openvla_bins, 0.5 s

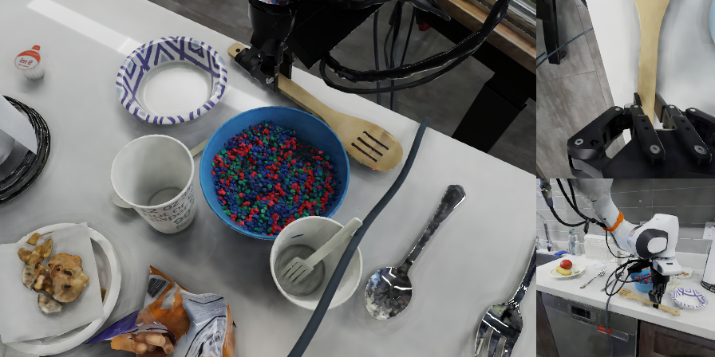R 14 -143 673, 0 45 89, -70 64 -32, 24. Camera 559, -1 -45 -89

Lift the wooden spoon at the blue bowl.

128 130 132 127 129 128 131
